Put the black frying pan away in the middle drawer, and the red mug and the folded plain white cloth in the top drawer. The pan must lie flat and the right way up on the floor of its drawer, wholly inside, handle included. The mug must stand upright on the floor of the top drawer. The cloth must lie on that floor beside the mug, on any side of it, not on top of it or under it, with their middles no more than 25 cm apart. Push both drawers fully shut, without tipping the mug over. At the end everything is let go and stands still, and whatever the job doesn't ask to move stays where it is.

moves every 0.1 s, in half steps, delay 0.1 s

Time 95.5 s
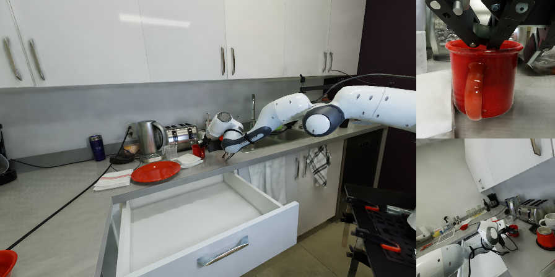C514 R484581513462562569413500451037e605530406

R498504502500500500463
R498502500500500500463
R500502500500500500466
R500502500500500500475
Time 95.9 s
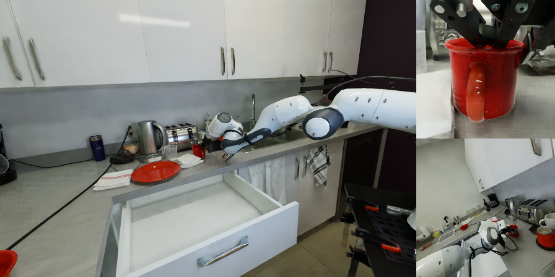C514 R484581513462561569413500451021e606532406

R500506498500500498485
R499506496500498498488
R501506496500500498488
R501506496500500500488
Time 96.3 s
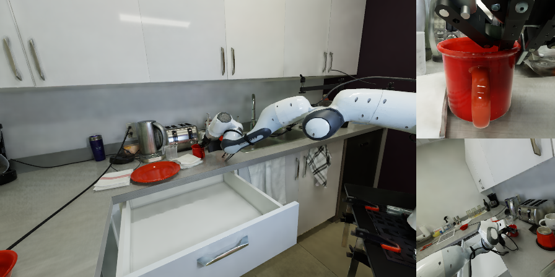C514 R484580513462561569413500451012e606532406

R500506498
R500506498
R501506496
R500506498
R503482492
R504456486
R513428463
R520398444
R530382431
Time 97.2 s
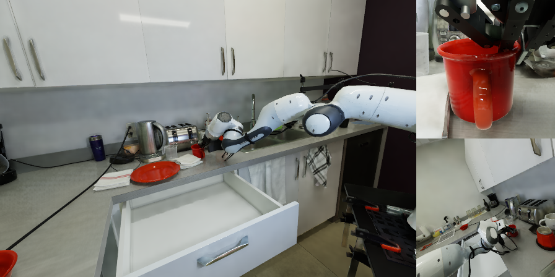C514 R483579511461561569414501450011e605527405

R543382425496504499490
R544408444496504499491
R544438462496504499491
R537462479
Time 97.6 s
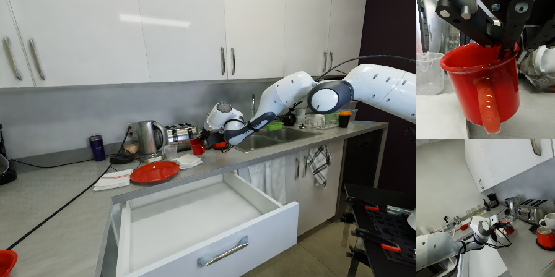C514 R484567503461561569413502450010e606508401

R530472490
R521472497
R514466498
R512466498
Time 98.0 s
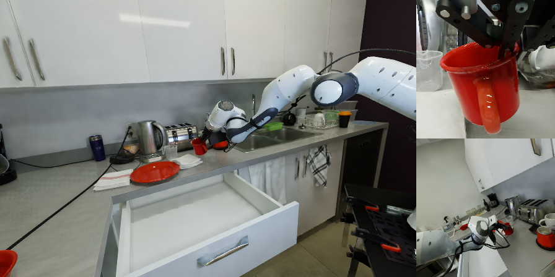C514 R487566501462562568413502450010e607502399

R508474497
R505488495
R501500496
R498506498
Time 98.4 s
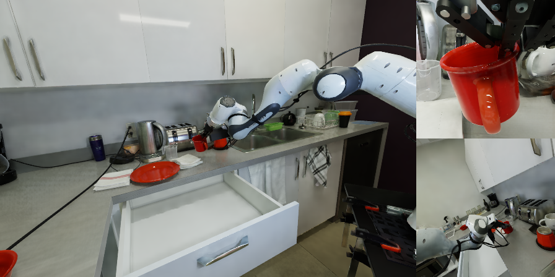C514 R488562501462561569413501451010e608498399

R498508502
R495504503
R495500505
R495500505
